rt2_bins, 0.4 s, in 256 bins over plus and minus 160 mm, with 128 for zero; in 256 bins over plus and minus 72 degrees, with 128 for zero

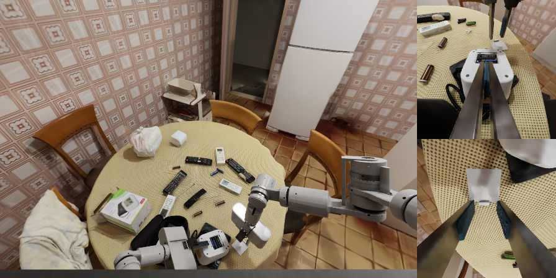R 355 -155 33, 0 0 -100, 76 65 0, 34. L 318 15 76, 33 -73 -60, -91 -42 0, 0. Base. Camera 56 -1 879, 75 0 -66, 0 -100 0

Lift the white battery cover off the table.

0 128 127 118 128 128 128 170 128 128 128 128 128 128 255 128 128 128
